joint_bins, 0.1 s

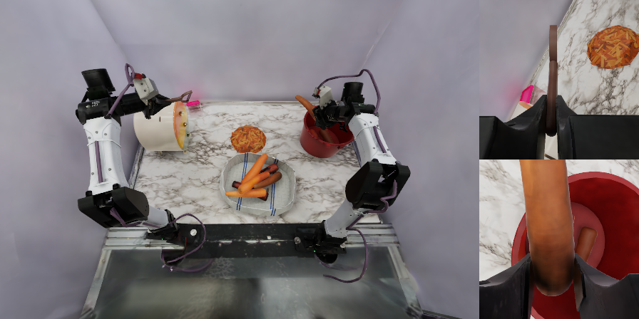R joints -3 104 98 -42 -18 -43, 477 -299 212, 64 29 -71, 62 -73 27, 38. L joints 22 84 97 -49 67 60, 372 299 379, 63 -74 -25, -76 -50 -42, 10. Camera -110 16 853, 49 3 -87, 7 -100 0

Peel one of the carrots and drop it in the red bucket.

122 140 147 107 131 134 0 128 129 131 104 128 129 0
